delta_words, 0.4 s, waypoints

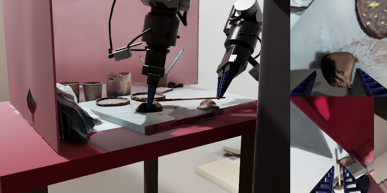R 209 170 917, -34 83 -45, 17 -41 -89, 17. L 10 181 859, -20 98 1, 6 0 100, 81. Camera 215, 0 18 98, 100 0 0

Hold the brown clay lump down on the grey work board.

R down 1 tipaway 0 close 1 L left 2 down 2 tipaway 0 close 1
